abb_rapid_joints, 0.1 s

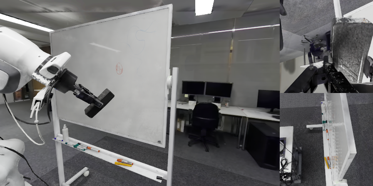R joints -34 -58 -28 -135 -1 128 -21, 182 -383 591, 66 -42 -63, 59 80 9, 45. Camera -181 -741 711, 89 44 -16, 44 -90 1
MoveAbsJ [-34.5,-57.9,-27.5,-135.3,-1.4,128.5,-20.7], vmax, fine, tool0;
g_MoveTo 45.1;

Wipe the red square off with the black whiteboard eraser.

MoveAbsJ [-40.8,-57.1,-29.4,-138.1,-7.7,126.5,-21.3], vmax, fine, tool0;
g_MoveTo 4.8;
